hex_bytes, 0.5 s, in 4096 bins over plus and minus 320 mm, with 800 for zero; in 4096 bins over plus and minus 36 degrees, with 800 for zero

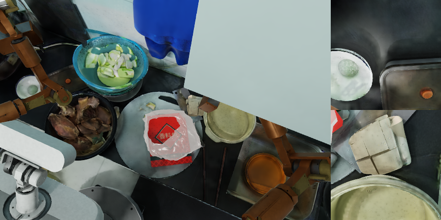R 157 945 353, -20 98 10, 42 0 91, 83. L -550 921 538, 0 100 1, 93 -1 36, 84. Camera 1074, 0 95 30, 100 0 0

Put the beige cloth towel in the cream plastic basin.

8137D8A8E8D07A7489000800800800800800800003
